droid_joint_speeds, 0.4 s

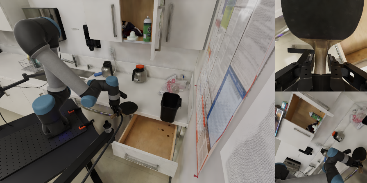R joints -225 -80 136 -146 -90 -48, 370 -179 78, 0 0 -100, 6 -100 0, 29. Camera 15 -805 770, 55 60 -57, 74 -67 0

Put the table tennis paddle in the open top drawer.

[-0.05, -0.02, 0.04, -0.02, 0.00, -0.01, 1.00]
